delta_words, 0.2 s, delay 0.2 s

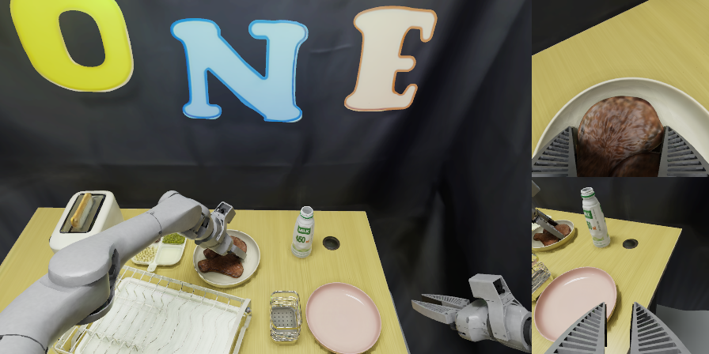R 413 799 450, -45 66 60, 86 13 49, 30. L -88 943 710, 21 89 41, 86 3 -51, 105. Camera 963, 2 66 75, 100 -3 0

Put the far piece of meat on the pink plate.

R right 0 open 1 L right 20 up 56 near 17 tipaway 0 close 7
